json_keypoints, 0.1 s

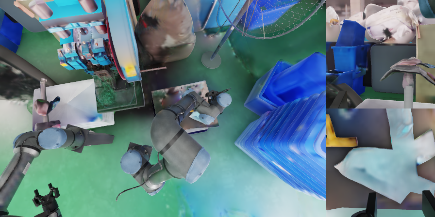R 452 -623 36, 1 0 -100, 41 -91 0, 44. L -342 310 63, 76 63 15, 64 -77 0, 87. Camera 160 -364 1118, 19 6 -98, 27 -96 0
{"right": {"points": [450.8, -622.8, 155.5, 438.4, -593.2, 35.5, 464.9, -651.9, 35.5]}, "left": {"points": [-432.7, 234.4, 45.5, -307.2, 269.0, 63.3, -375.9, 351.6, 62.8]}}

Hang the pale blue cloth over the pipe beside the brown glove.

{"right": {"points": [468.5, -674.2, 84.5, 460.5, -642.9, -35.5, 476.2, -705.6, -35.4]}, "left": {"points": [-432.8, 234.4, 45.6, -307.2, 269.0, 63.4, -375.9, 351.7, 62.9]}}
